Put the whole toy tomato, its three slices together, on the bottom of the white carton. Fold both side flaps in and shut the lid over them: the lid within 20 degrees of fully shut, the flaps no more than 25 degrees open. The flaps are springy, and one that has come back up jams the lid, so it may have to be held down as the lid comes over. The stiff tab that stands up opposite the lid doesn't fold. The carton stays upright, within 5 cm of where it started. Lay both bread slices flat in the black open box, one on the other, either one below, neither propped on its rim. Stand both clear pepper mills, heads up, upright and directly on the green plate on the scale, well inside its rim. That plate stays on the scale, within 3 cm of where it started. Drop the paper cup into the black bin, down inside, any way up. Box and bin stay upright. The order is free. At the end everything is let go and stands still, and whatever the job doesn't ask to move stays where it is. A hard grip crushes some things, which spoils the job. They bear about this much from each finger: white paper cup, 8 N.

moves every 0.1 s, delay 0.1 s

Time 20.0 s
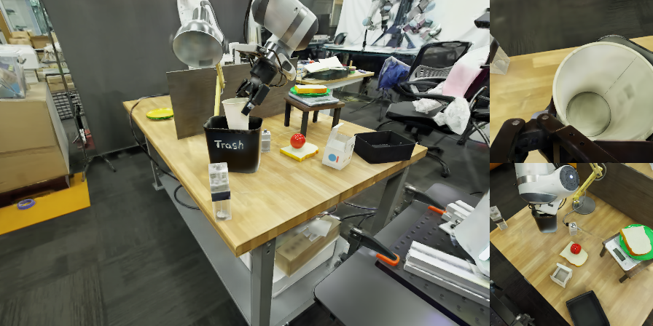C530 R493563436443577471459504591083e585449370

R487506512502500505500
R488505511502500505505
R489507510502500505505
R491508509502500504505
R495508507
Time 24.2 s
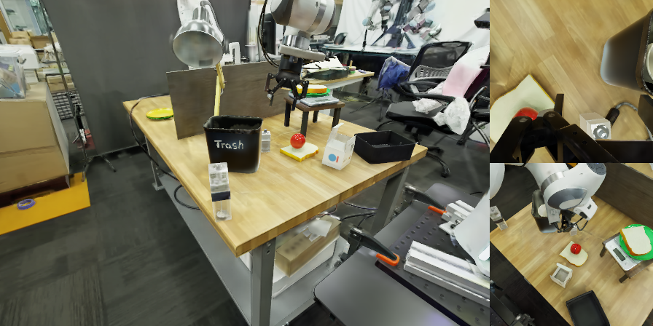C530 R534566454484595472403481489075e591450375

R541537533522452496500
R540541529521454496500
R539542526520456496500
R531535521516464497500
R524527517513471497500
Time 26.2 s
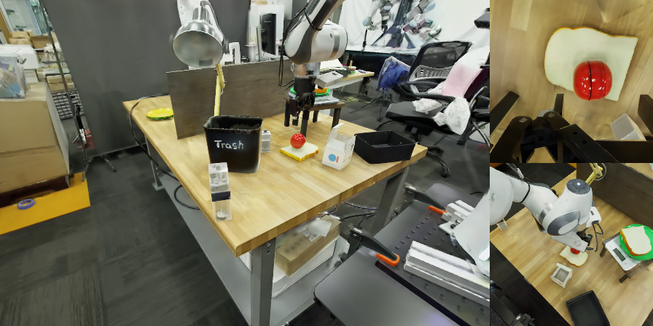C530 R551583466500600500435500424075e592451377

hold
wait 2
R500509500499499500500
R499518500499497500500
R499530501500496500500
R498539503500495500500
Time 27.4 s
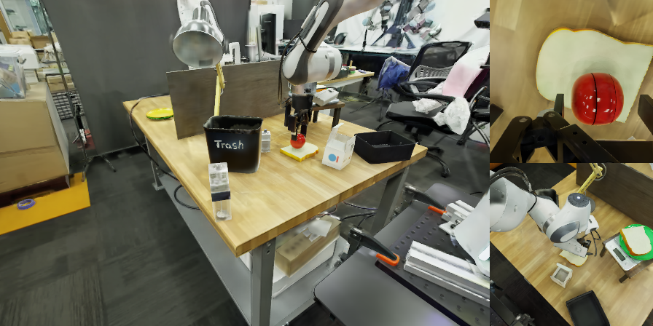C530 R551600466501600499439500421075e588459383

R498506503
R498501502
R498498502
R499498501501499501460
R500499500501499501460
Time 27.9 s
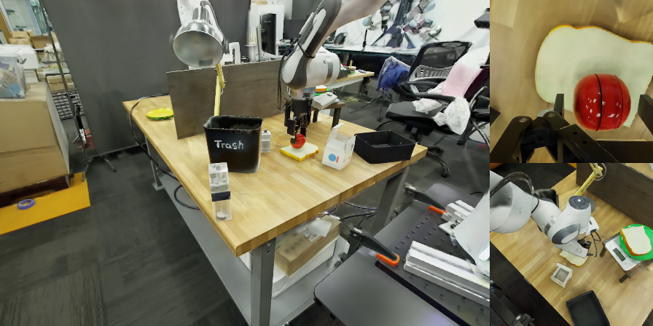C530 R551601467501600499439500421075e588461385

R500499499501500501460
R500499498500500501460
R501490497500500501460
R501480497500500501460
R502467496500501501460
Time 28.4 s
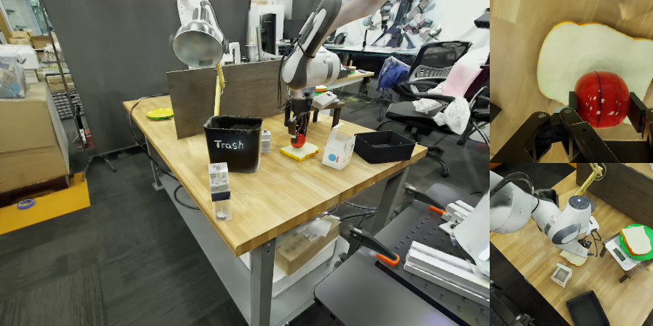C530 R551601468500600500440501420052e588459384

R504456493
R510444487498502500490
R517435481498503499490
R524428477498504499490
R529425474498504498490
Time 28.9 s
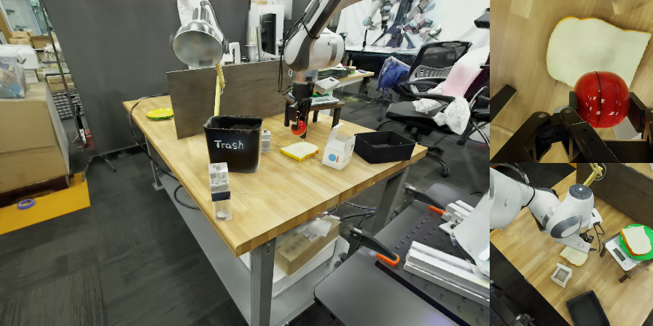C530 R551583468498600501439500421052e593452377

R537438468498506498490
R543452464498507498490
R553471457498509497490
R560485453499510497490
R555491456499510497490
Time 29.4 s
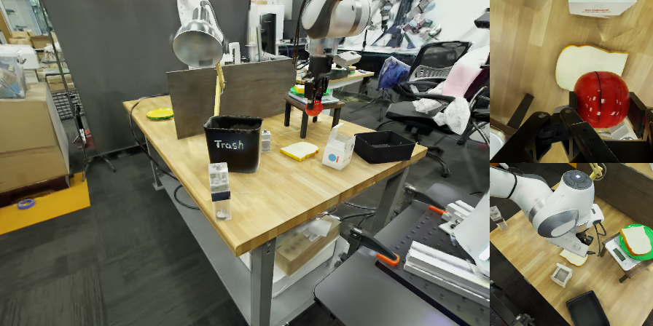C530 R565566459498600500434499425052e602440364

R546492462500509498490
R528492475501507499490
R515493484501505499490
R507494492501504498490
R504496495501503498490
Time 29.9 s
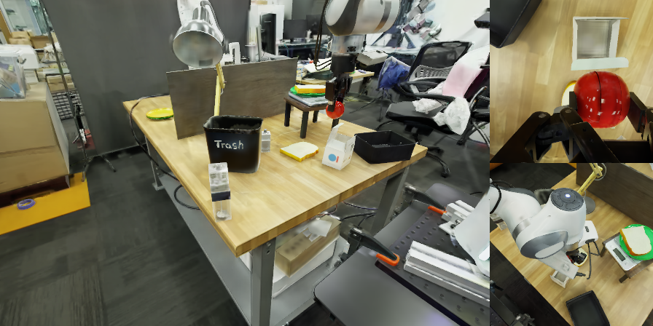C530 R576565451498600499430498428052e608435357

R503497497501503498490
R503497497501503498490
R502496497501503499490
R501496497
R501497497
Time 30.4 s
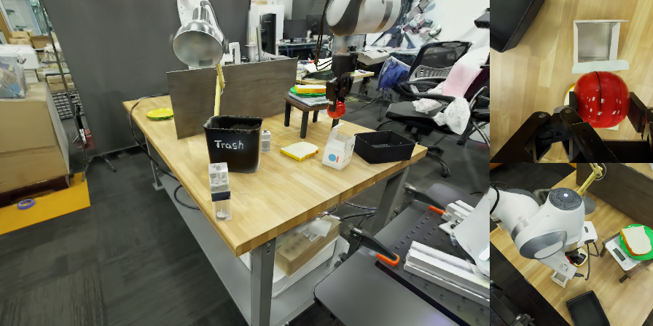C530 R577565450500600499429499430052e609435356

R500498498
hold
hold
hold
hold
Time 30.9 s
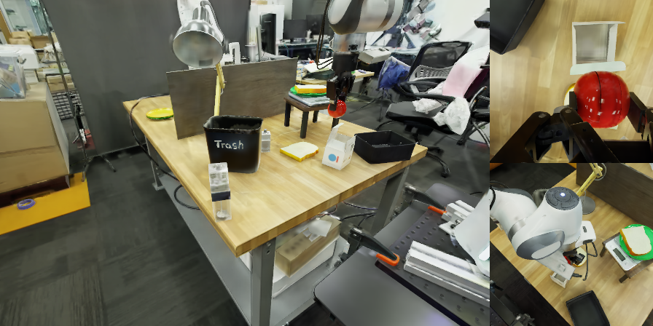C530 R577564450500600500428500430052e610434354

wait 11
R504502490
R508502478500499500490
R514504461500498500490
R518504447
R514510452
R508516461501499501490
R499522477
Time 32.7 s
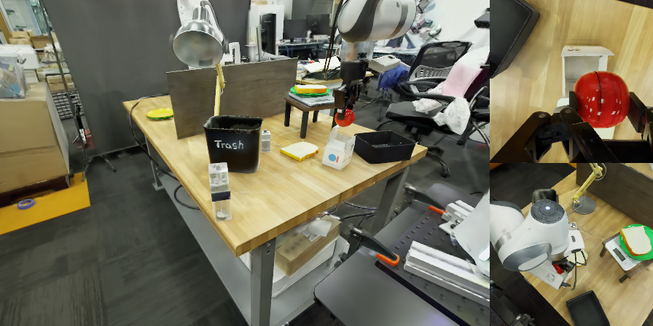C530 R581570437500600499430500429052e611433351

R492526490
R486524502
R482523510
R487525510
R493527509
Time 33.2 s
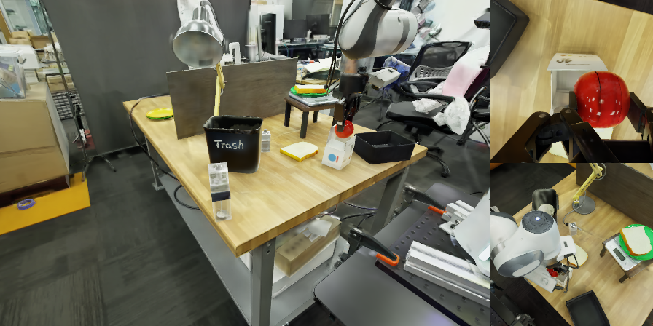C530 R579578436501600501431501428052e609434354

R498528508
R501527508
R503525510
R504523512
R505521513
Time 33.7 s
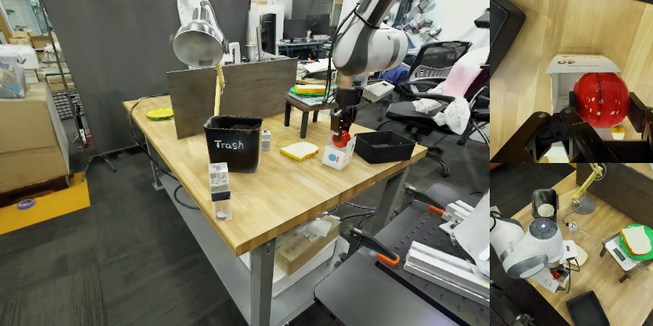C530 R580588438502600501429502429052e604438361

R506520513
R503514510
R500509507
R498504504499499503490
R496501503499499503490
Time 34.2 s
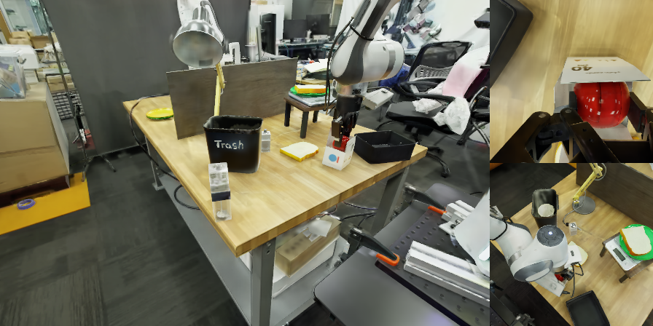C530 R582593440502600501429502429052e602441366

R497500502499499503514
R498500502499499502511
R499489501499499501511
R500479500499499500506
R500460498
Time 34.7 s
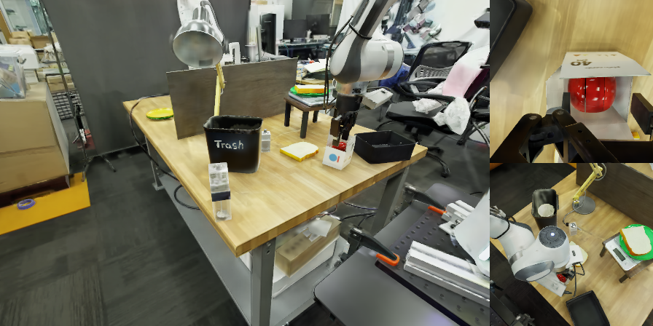C530 R581592442500600501430501429063e604440365

R500443495
R503439495499504500500
R506442495500510501500
R508460498500525502510
R509477500499537504510
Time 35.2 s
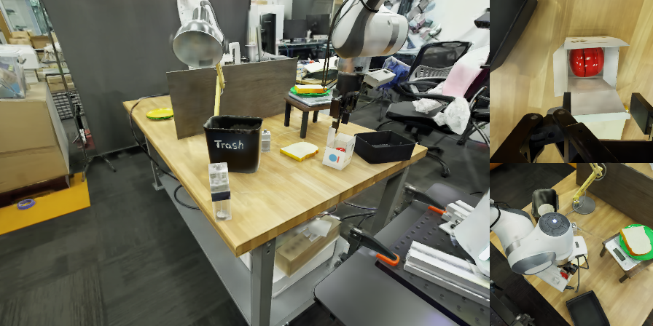C530 R580574444496600501425498434062e608436358

R508490502498547506510
R507496504497553507500
R506497508498555508500
R505496511499556508500
R505496513499557509500
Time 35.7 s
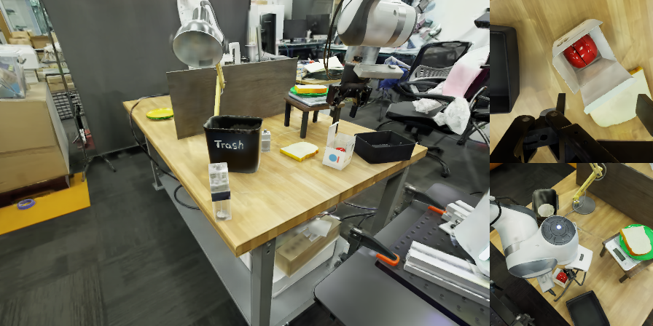C530 R581571448488599504401488491072e610434355

R505497512499557509500
R506499511499554508500
R506500509499552507500
R504501506499542506500
R503501503499534505500
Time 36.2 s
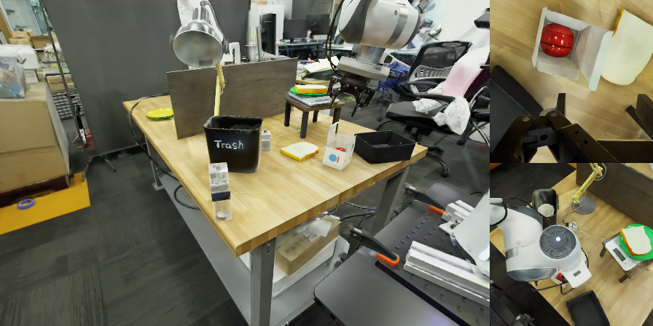C530 R583569455482597514419478554072e611434355

R501502500499522503500
R500502497499513501500
R499502496500507500500
R499502496500505500500
R499502495500504500500
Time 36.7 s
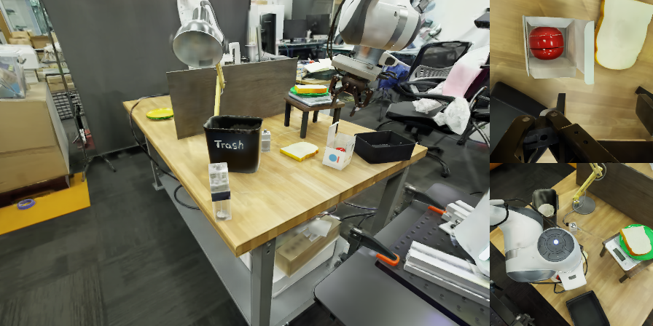C530 R583569456482597516428476565072e610435356

R499502495500504500500
R499502495
R499501496
R500500498
hold
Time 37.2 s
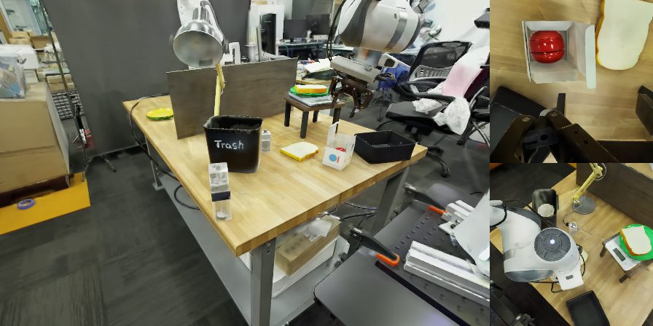C530 R583570455483597517431476568072e610434355

R501498500
R501498500
R500498500
R500498500
R500498500
R500498500
R500498500
R500498500
R500498500
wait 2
